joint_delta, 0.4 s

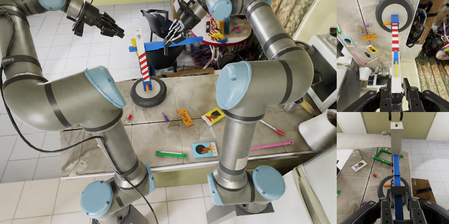R joints 88 -67 68 -84 -46 -99, 640 -2 366, -5 71 -70, 100 8 1, 30. L joints -68 -107 -63 -120 44 -65, 624 202 439, 6 -73 -68, 100 9 -1, 27. Camera -155 49 945, 56 -3 -83, -9 -100 -3

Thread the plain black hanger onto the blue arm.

R509503500491502512470 L500500500500500500499
